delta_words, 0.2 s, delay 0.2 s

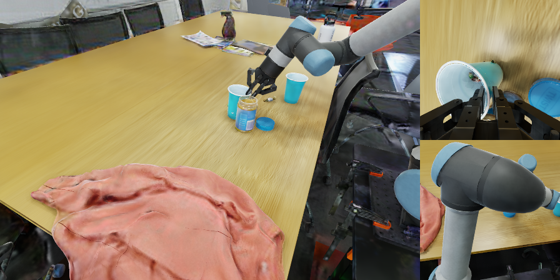R 176 422 871, -44 89 13, 85 46 -26, 11. Camera 536, 2 60 80, 100 -4 0

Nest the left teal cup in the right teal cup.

R right 1 up 16 away 4 tipleft 1 close 1
